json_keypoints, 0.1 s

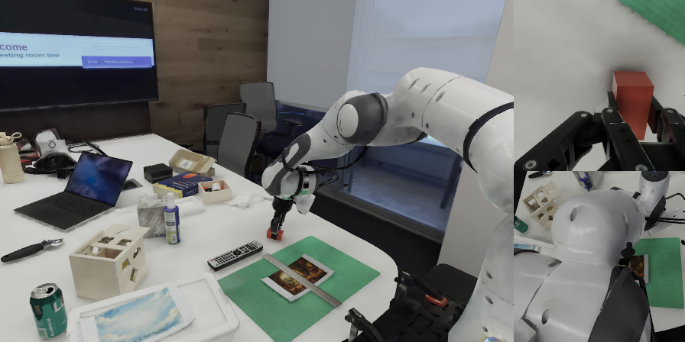R 721 -194 24, 13 6 -99, -49 87 -1, 30. Camera -35 570 662, 71 -62 -34, -65 -76 2
{"arm": {"points": [705.3, -200.9, 142.6, 733.5, -215.6, 24.2, 709.2, -171.9, 23.5]}}

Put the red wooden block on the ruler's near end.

{"arm": {"points": [670.1, -188.7, 191.9, 689.1, -190.8, 73.0, 680.2, -172.9, 73.0]}}
